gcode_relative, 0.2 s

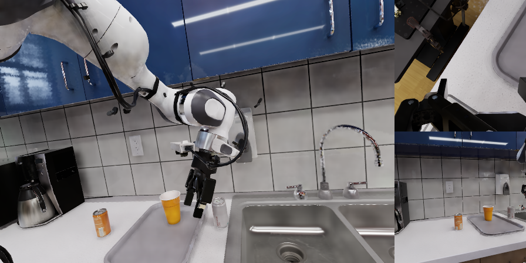R 414 -172 200, -32 35 -88, 83 55 -8, 87. Camera -58 -344 469, 96 25 -11, 24 -96 -14

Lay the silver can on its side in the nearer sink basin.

G91 G1 X45.9 Y-26.4 Z-10.3 A6.1 B1.4 C-12.2 S87.2
